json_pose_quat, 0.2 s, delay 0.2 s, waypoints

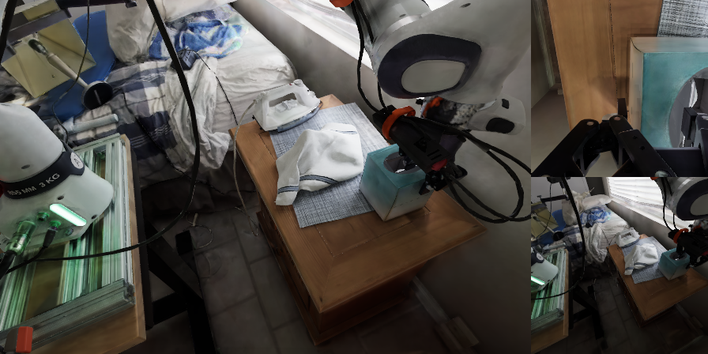R 676 -266 79, 0 2 -100, 8 100 2, 49. Camera 297 -491 531, 17 64 -75, 92 -38 -12
{"arm": {"position": [0.676, -0.266, 0.079], "rotation": [0.000, -0.042, -0.999, -0.008], "gripper": 0.049}}

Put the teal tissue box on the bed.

{"arm": {"rotation": [0.003, -0.047, -0.999, -0.012], "gripper": 0.026}}
